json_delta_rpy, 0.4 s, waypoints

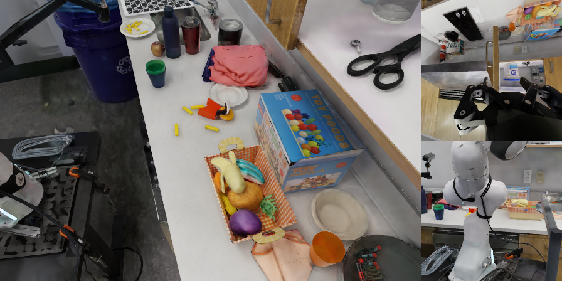R 340 -460 690, 90 -5 -44, 5 100 0, 89. Camera 539 -469 800, 8 62 -78, 99 -12 0

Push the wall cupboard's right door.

{"arm": {"position": {"x": 57.5, "y": 4.1, "z": 1.1}, "rotation": {"roll": 0.5, "pitch": -0.4, "yaw": -1.8}}}
